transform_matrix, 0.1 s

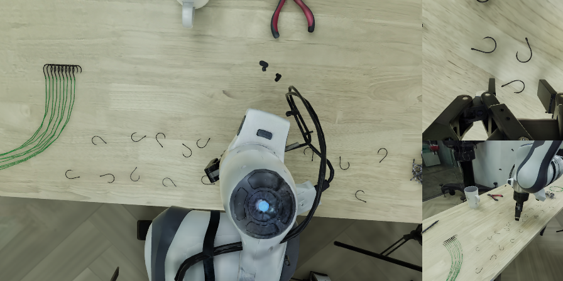R 518 -56 21, -1 1 -100, -47 88 1, 54. Camera 645 -10 751, -15 2 -99, 1 -100 -2
matrix: -0.884 -0.467 -0.007 0.518 -0.468 0.884 0.006 -0.056 0.003 0.008 -1.000 0.021; gripper: 0.054

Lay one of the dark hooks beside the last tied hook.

matrix: -0.883 -0.469 -0.004 0.525 -0.469 0.883 0.004 -0.056 0.001 0.006 -1.000 0.010
